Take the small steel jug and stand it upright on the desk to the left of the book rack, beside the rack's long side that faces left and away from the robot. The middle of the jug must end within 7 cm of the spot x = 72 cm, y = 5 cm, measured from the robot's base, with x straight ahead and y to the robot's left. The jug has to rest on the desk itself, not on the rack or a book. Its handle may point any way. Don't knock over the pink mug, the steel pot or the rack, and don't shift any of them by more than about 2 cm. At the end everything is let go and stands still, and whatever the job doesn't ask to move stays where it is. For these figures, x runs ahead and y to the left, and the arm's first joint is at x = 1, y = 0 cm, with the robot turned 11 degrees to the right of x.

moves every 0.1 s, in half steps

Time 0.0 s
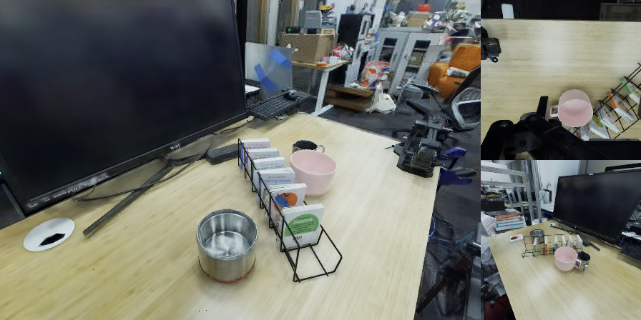C533 R612511344487599510437500422088e692460243

R486516519500498498460
R472532540498498498460
R459548558498496496460
R449558570499494494464
R449560574499492494473
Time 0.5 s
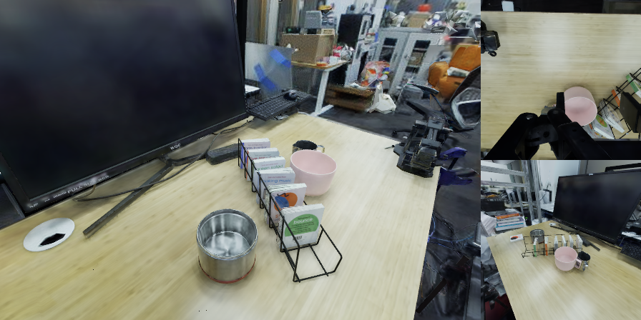C533 R607517351488599510437501422054e688455248

R449558574499492494482
R449554576499492494491
R449548580499492494500
R460532565499494494500
R460532567499494494500
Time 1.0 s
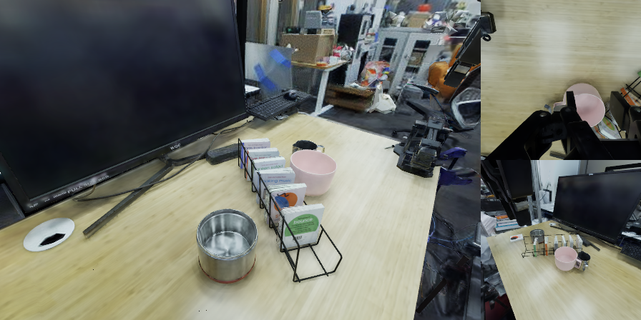C533 R598528361491599508439501420040e677446261

R457534570501492494500
R451540576501492494500
R460532565500492496500
R458536566501494494500
R455538570500494496500
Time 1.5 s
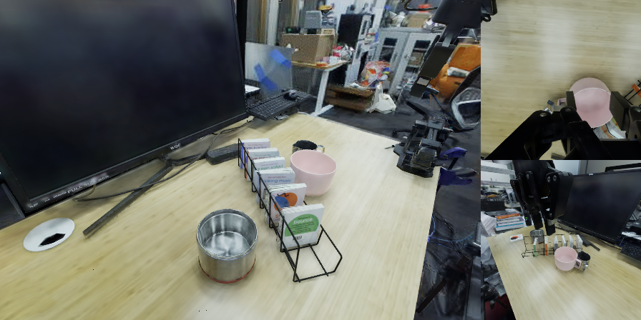C533 R592536371493599508441503419040e666441273

R449542576498492496500
R458534564498494496500
R454538566498494496500
R447540570498494498500
R443544573498492498500
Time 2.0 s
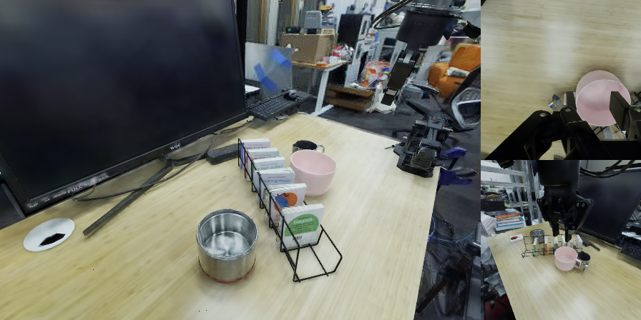C533 R585544381496600508444504418040e655440284

R452536562498494498500
R452538566498494498500
R447540570498494498500
R443544575498494498500
R452536564
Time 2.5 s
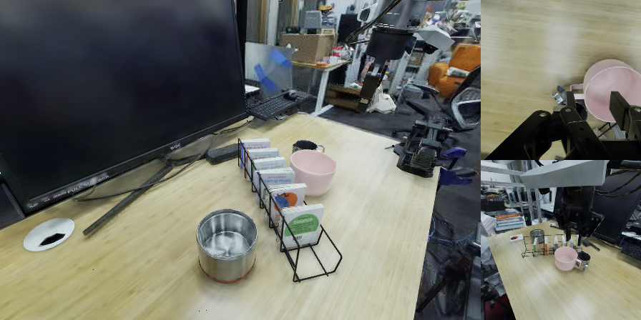C533 R578552391498600506446504416040e643442296

R452540568500494498500
R449542570500494498500
R445546575500494498500
R452536564
R452542568500494498500
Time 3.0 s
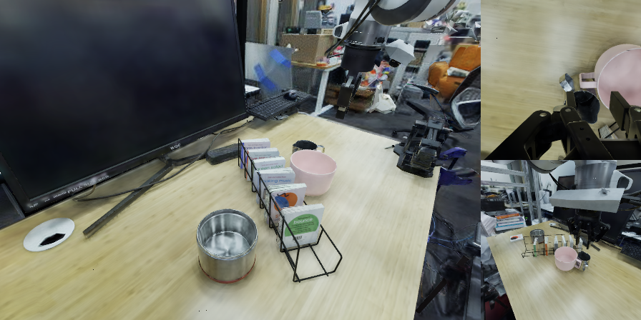C533 R571561401501600506447505415040e631447306

R449546570500494498500
R447548573500494498500
R454540564
R461542555500496498500
R470540545
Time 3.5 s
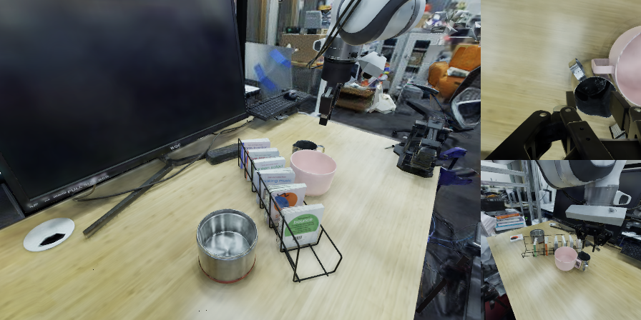C533 R564570409503600506449506414040e622454314

R474536538498496500500
R479532532
R481526528
R484520527
R482516522
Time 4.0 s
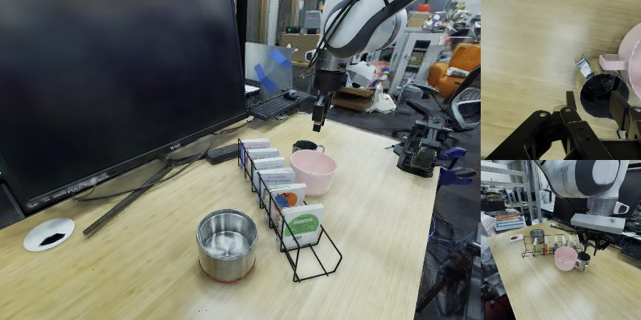C533 R562576412504600505450506414040e618459318

R482514520
R482512520500496502500
R484514521
R484508517
R487504515
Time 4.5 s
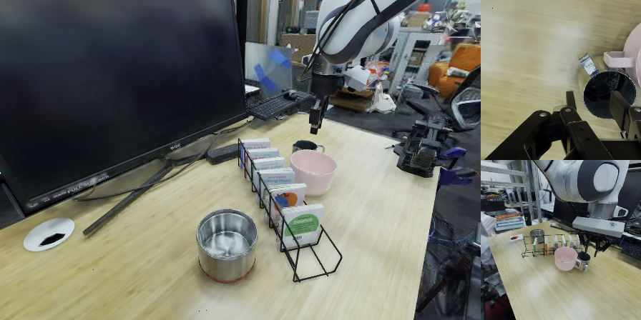C533 R561579414505600505450507413040e616461320

R489500513
R489496511
R489496511
R491496509
R491498507
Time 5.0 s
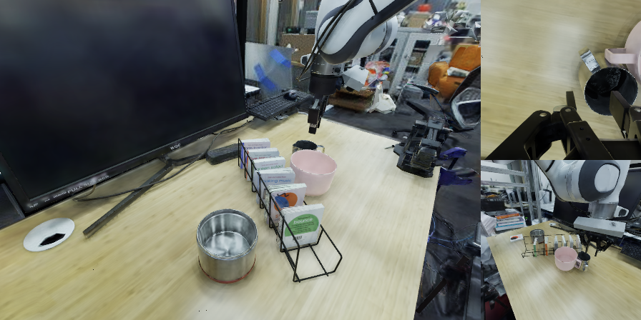C533 R560579415504600505451506413040e616462321

R495500506
R498500502
R498502500
hold
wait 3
R501528506
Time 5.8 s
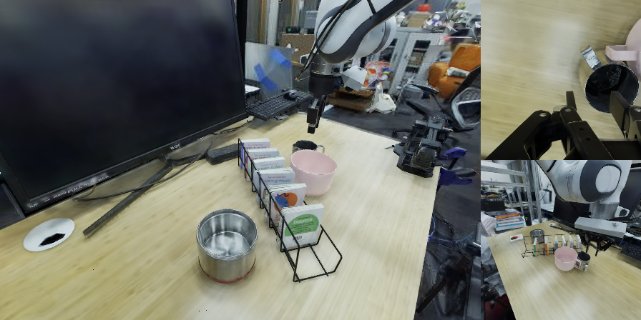C533 R560579415503600505451506413040e615462321

R501550512
R499562516
R499566514
R497558512
R495546508
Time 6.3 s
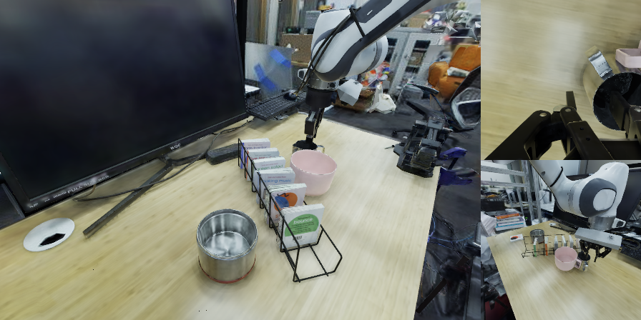C533 R560589417504600504451506413040e613467325

R495536506
R495526506
R498520504
R498518504
R498518504
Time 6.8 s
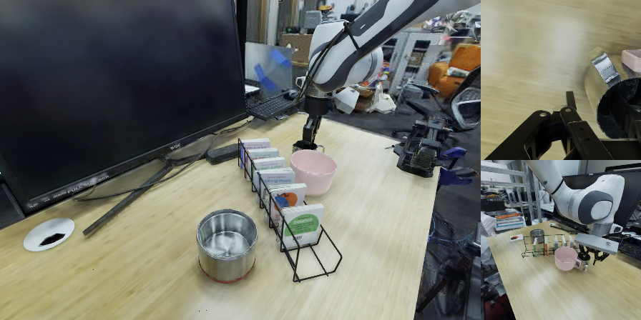C533 R560595417504600504451506413040e611469326

R498520504
R498516504
R498512504
R498506502
R498502502
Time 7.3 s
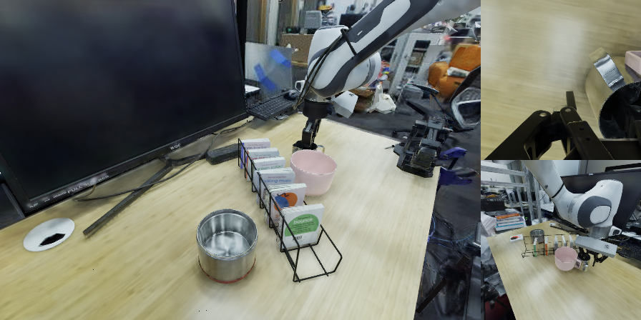C533 R560597417504600504451506413040e611471327

hold
hold
R500498502502500502460
R500498500502500500460
R502500500500500500462
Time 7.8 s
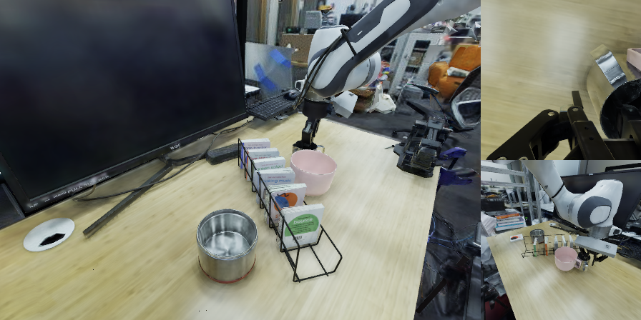C533 R559597418503600505451506413025e611471327

R502500498500500500471
R502500498500500500480
R502500496500500500489
R502492500
R500484502
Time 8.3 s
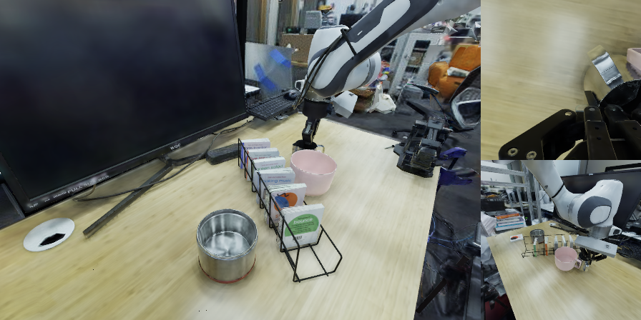C533 R559597418503600505451506413004e611470327

R499464506
R497444512
R495412516
R497386514
R499362506
R504350498
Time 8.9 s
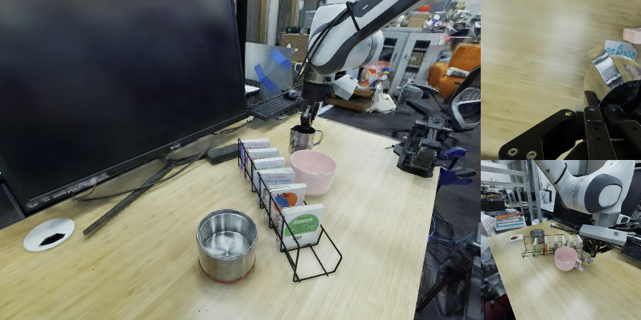C533 R556583421501600506451506413004e613467325

R497348484497498494496
R489354471499500494496
R492396473499500494496
R498438476499502492496
R508472483499504492496
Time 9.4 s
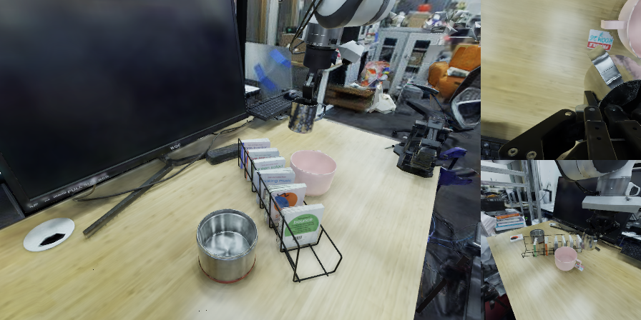C533 R553563419499600506453505412004e617461320

R513490489499504490496
R513494491499504492496
R513492491499504492496
R509492493499504494496
R504490496
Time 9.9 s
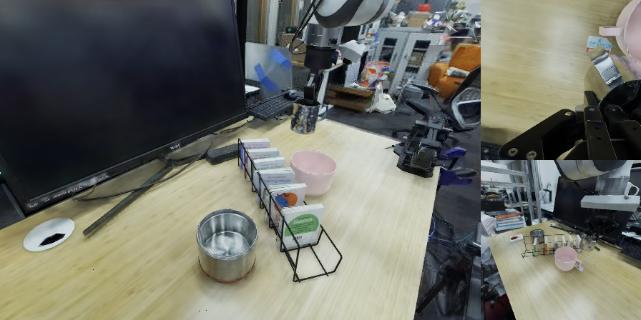C533 R554563418502600505452505413004e617460320

R502490500
R502492502
R502494502
hold
hold
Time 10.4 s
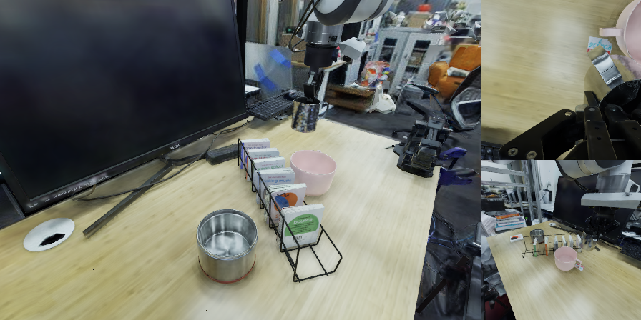C533 R555562418503600505451506413004e617460320

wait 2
R481500484500488500496
R463500470500476500496
R440500456500462500496
R427500445500454500496
R438500454500460502496
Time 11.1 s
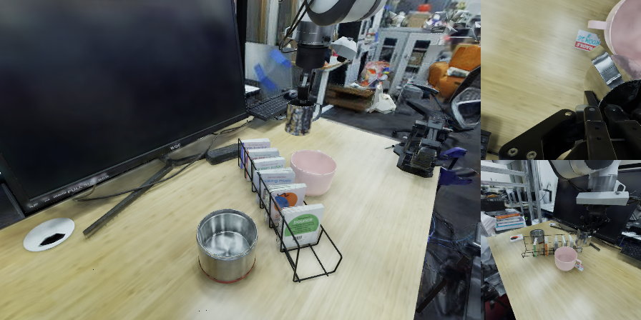C533 R546562412503600505465506406004e615460318

R438500456500460502496
R436500456500458502496
R441500462500460502496
R432500458500458502496
R428502455500456502496
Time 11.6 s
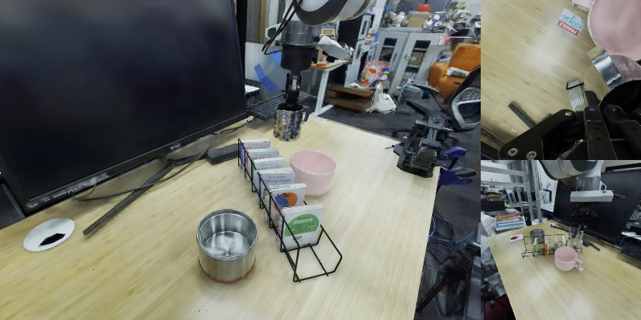C533 R535561403502600506488506401004e613460316

R433502460500460502496
R427504459500458502496
R423506459500456502496
R431508466500460502496
R425510463500458502496
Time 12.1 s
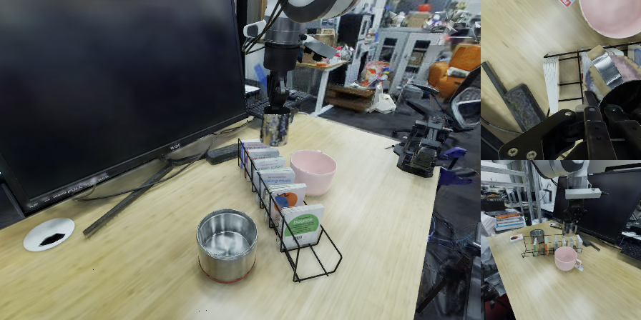C533 R523560393500600506512506401004e611461314

R421512461500456502496
R427512467500460500496
R423512463498458500496
R419512460498456500496
R425512467498460502496
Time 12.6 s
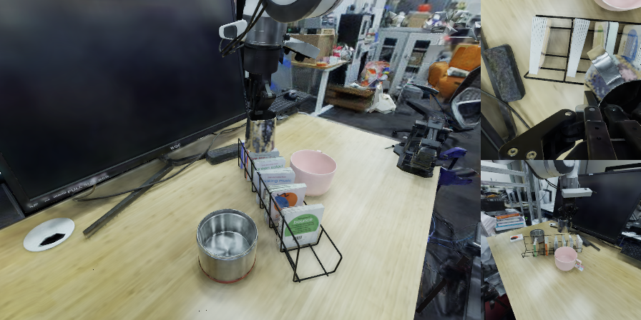C533 R511560384499600506536506407004e607463313

R421514465498458502496
R417516462498456502496
R423516467498460502496
R421530465498462502496
R421542465498464502496
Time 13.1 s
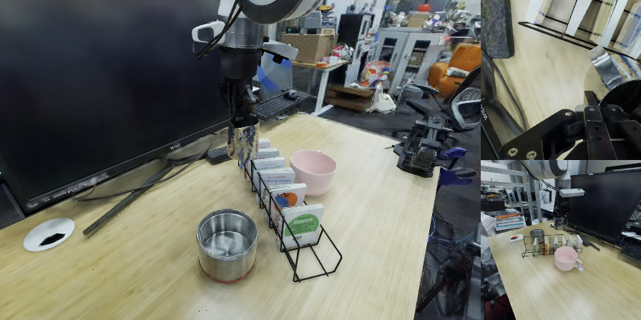C533 R499561375497600506556506418004e602468313

R430546472498470502496
R440566478498478502496
R449582485498486502496
R456580494500492502496
R462590501500494504496
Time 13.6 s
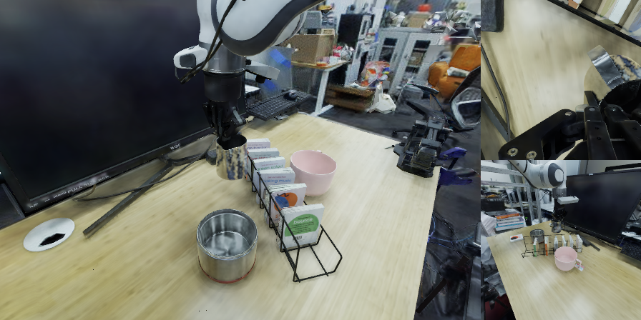C533 R492572370500600505564504423004e596474314

R465596507501496506496
R471590509501496508496
R473586510501498508496
R477576508501498508496
R479566508501498508496
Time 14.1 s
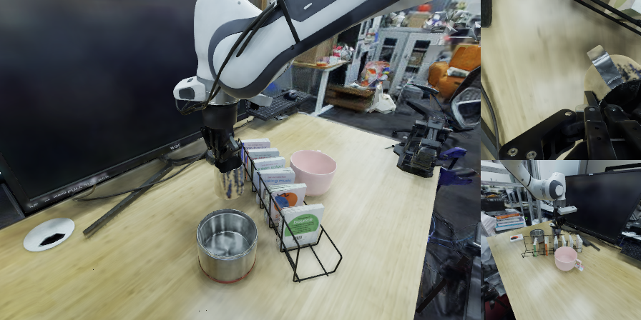C533 R491586370499600505565504424004e593480316

R479550508501498508496
R481544508499500506496
R481538506499500506496
R481536508501500508496
R479536508501500508496
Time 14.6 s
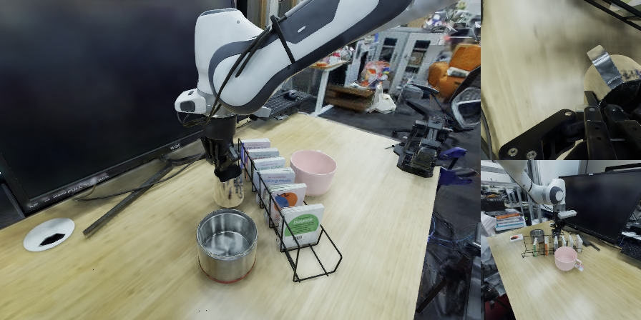C533 R491592369499600504565504424004e592483316

R481534508501500508496
R483534509501500506496
R483534509501500506496
R481530508501500506496
R481526508501500508496
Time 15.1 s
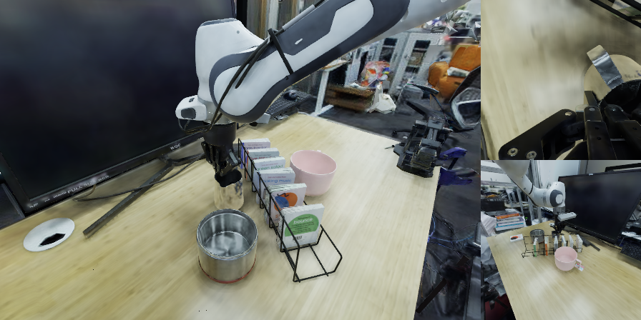C533 R491595369500600504565503424004e591485317

R479520510501500508496
R481516508501500508496
R481514508501500508496
R481514508501500506496
R485514507
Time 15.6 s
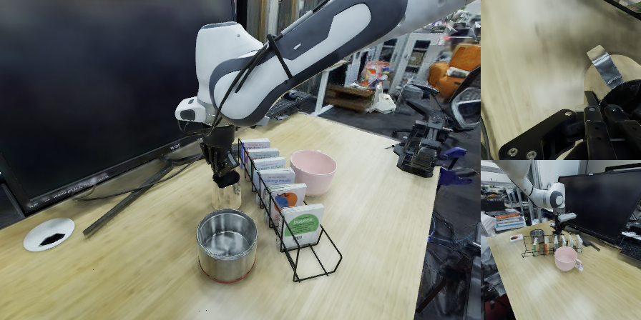C533 R489596370498600505565505424004e590485317

R489512505
R494506503
R496502502
hold
hold
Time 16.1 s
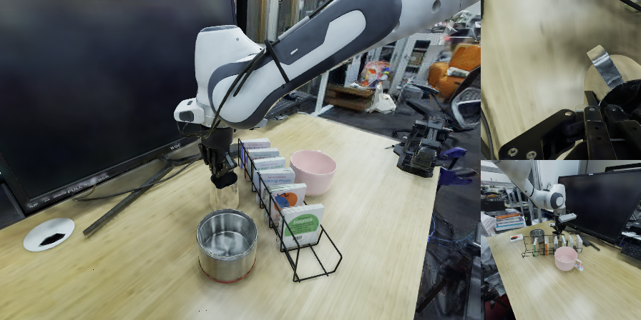C533 R488597371497600505565506424004e590487317

hold
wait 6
R502502498500500500540
R502502498500500500540
R502502498500500500539
R500498500500500500530
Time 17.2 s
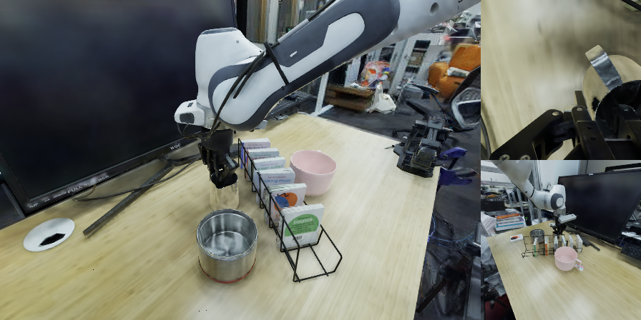C533 R488598370497600505565506424027e590487318

R500484502500500502521
R500472502500500502513
R502446500
R504424498
R511396495
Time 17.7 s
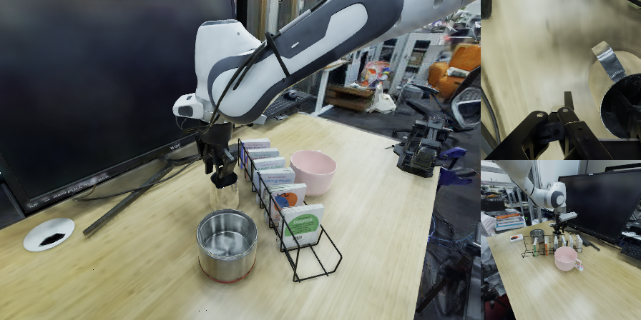C533 R486593372494600506565508424044e591485317

R519378492
R534368485499500494500
R546368480497500494500
R546406478497498494500
R544444478497498494500
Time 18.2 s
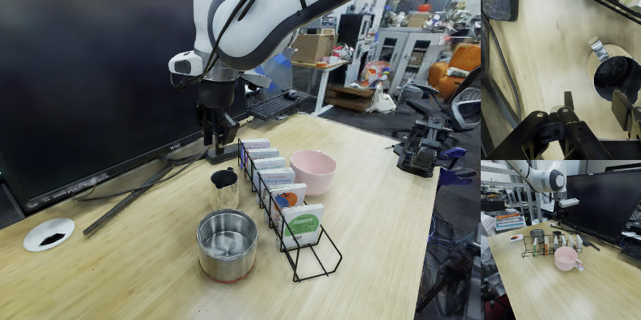C533 R487573372493600507565510424044e595477315

R538478479495498493500
R534496481495498493500
R530498483495498493500
R528494484495498493500
R521490486
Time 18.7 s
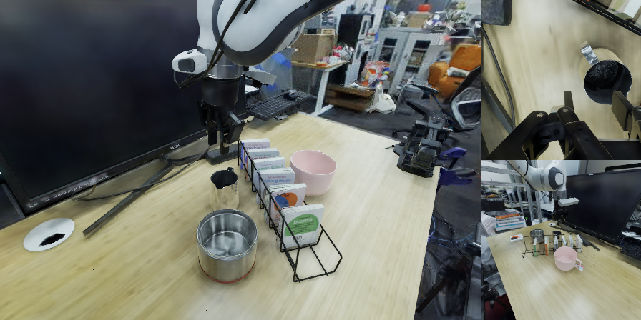C533 R490572371496600506565507424044e597474314

R515488489
R509490493
R504496496
hold
R498504500
